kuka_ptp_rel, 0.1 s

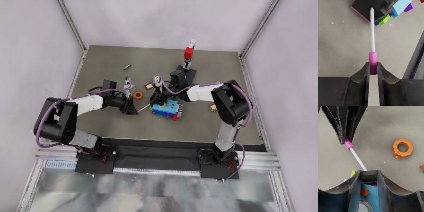R joints 36 105 55 13 -51 -29, 277 45 90, -6 93 -37, 100 5 -4, 26. L joints -13 80 31 -9 48 13, 220 130 59, 17 -81 -56, -71 -50 50, 13. Camera -192 -1 869, 49 1 -87, 4 -100 2

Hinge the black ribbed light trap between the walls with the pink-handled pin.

R: GRIP(11.9)
L: GRIP(0.0)
